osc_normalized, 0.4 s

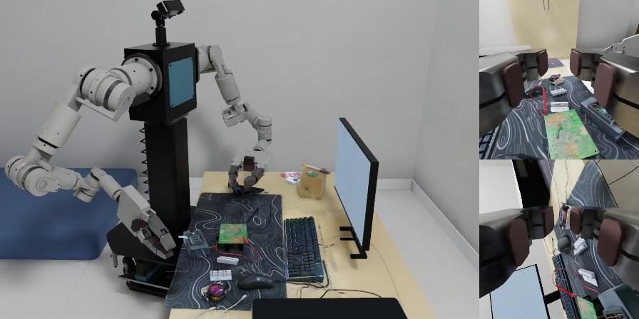R 243 -458 120, 85 -35 -41, -34 23 -91, 34. L 375 -120 258, 8 -99 -8, -100 -7 -4, 45. Camera 940 -1678 962, -32 88 -34, 94 34 0

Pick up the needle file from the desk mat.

[-0.153, 0.078, -0.117, -0.699, 0.075, 0.656, 0.32, 0.000, 0.000, 0.000, 0.000, 0.000, 0.000, 0.10]
